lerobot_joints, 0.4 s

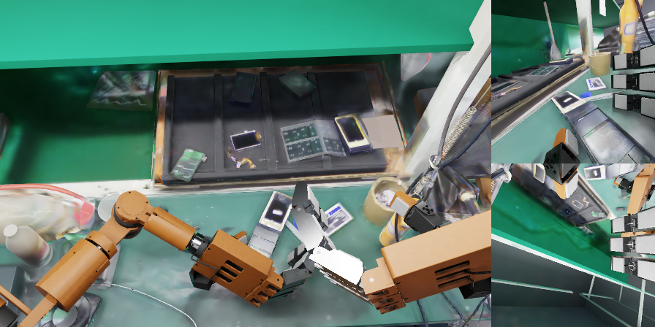R joints 155 -60 -97 -114 121 98 -95, 335 -191 396, 98 -2 -20, -11 -90 -42, 84, tips -131 -41 141, -189 -137 129, -164 -167 127, -139 -192 114. L joints -126 -86 -45 56 -99 -82 -10, 432 -38 43, 91 -23 -35, -10 -92 37, 90, tips -131 49 137, -181 149 122, -158 179 122, -130 203 111. Camera 66 14 938, 54 -3 -84, -6 -100 0
{"right_j1.pos": 154.7, "right_j2.pos": -60.2, "right_j3.pos": -97.3, "right_j4.pos": -113.6, "right_j5.pos": 121.0, "right_j6.pos": 97.6, "right_j7.pos": -95.4, "right_grip.pos": 74, "right_thumb_x.pos": -131.4, "right_thumb_y.pos": -41.1, "right_thumb_z.pos": 140.8, "right_index_x.pos": -188.6, "right_index_y.pos": -137.3, "right_index_z.pos": 129.0, "right_middle_x.pos": -164.5, "right_middle_y.pos": -166.9, "right_middle_z.pos": 127.4, "right_ring_x.pos": -138.7, "right_ring_y.pos": -192.2, "right_ring_z.pos": 114.2, "left_j1.pos": -125.6, "left_j2.pos": -85.6, "left_j3.pos": -44.8, "left_j4.pos": 56.3, "left_j5.pos": -99.0, "left_j6.pos": -82.4, "left_j7.pos": -9.5, "left_grip.pos": 74, "left_thumb_x.pos": -131.3, "left_thumb_y.pos": 48.7, "left_thumb_z.pos": 137.2, "left_index_x.pos": -181.5, "left_index_y.pos": 149.0, "left_index_z.pos": 122.1, "left_middle_x.pos": -158.0, "left_middle_y.pos": 179.5, "left_middle_z.pos": 121.9, "left_ring_x.pos": -129.5, "left_ring_y.pos": 202.9, "left_ring_z.pos": 111.1}

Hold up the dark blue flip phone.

{"right_j1.pos": 154.7, "right_j2.pos": -60.2, "right_j3.pos": -97.3, "right_j4.pos": -113.6, "right_j5.pos": 121.0, "right_j6.pos": 97.6, "right_j7.pos": -95.4, "right_grip.pos": 73, "right_thumb_x.pos": -131.5, "right_thumb_y.pos": -41.4, "right_thumb_z.pos": 140.6, "right_index_x.pos": -188.6, "right_index_y.pos": -137.3, "right_index_z.pos": 129.1, "right_middle_x.pos": -165.1, "right_middle_y.pos": -167.4, "right_middle_z.pos": 127.2, "right_ring_x.pos": -138.6, "right_ring_y.pos": -192.1, "right_ring_z.pos": 114.2, "left_j1.pos": -125.6, "left_j2.pos": -85.8, "left_j3.pos": -44.8, "left_j4.pos": 55.7, "left_j5.pos": -99.0, "left_j6.pos": -82.4, "left_j7.pos": -9.0, "left_grip.pos": 73, "left_thumb_x.pos": -131.1, "left_thumb_y.pos": 49.6, "left_thumb_z.pos": 136.7, "left_index_x.pos": -181.5, "left_index_y.pos": 149.0, "left_index_z.pos": 121.9, "left_middle_x.pos": -157.6, "left_middle_y.pos": 179.1, "left_middle_z.pos": 122.1, "left_ring_x.pos": -129.6, "left_ring_y.pos": 202.9, "left_ring_z.pos": 111.1}
